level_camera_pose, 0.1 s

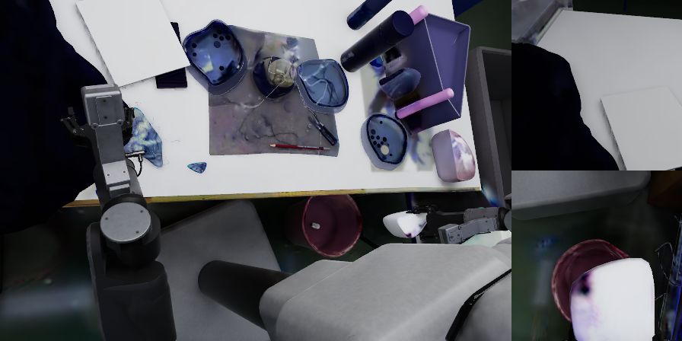R 801 837 45, -34 94 -1, -25 -8 96, 52. L -28 665 213, -22 56 80, 96 0 27, 70. Camera 849, 36 92 18, 93 -36 0
R700709261466594499475492596052 L493666303478556580596500527070

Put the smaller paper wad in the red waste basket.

R701716261469595500472490595012
